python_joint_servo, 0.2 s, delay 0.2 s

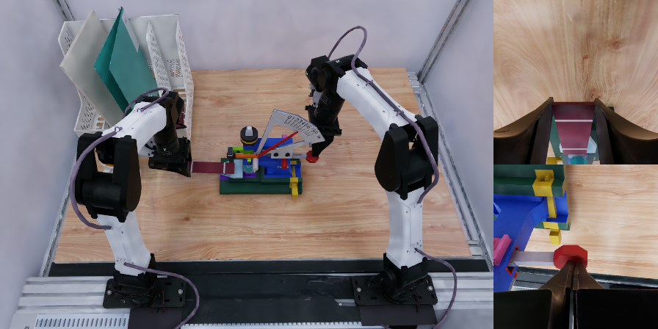R joints 21 121 113 -81 -8 23, 338 -132 131, -5 14 -99, -3 -99 -14, 0. L joints -9 105 78 -63 -3 -98, 329 226 66, -1 5 -100, 100 -2 -1, 35. Camera -200 51 920, 53 0 -85, -1 -100 -1
right.servo_j([0.368, 2.109, 1.973, -1.420, -0.146, 0.401])
right.gripper.move(0.000)
left.servo_j([-0.158, 1.833, 1.353, -1.095, -0.049, -1.714])
left.gripper.move(0.035)

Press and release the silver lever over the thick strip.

right.servo_j([0.368, 2.122, 1.929, -1.368, -0.123, 0.397])
left.servo_j([-0.190, 1.852, 1.340, -1.047, -0.017, -1.746])
left.gripper.move(0.000)
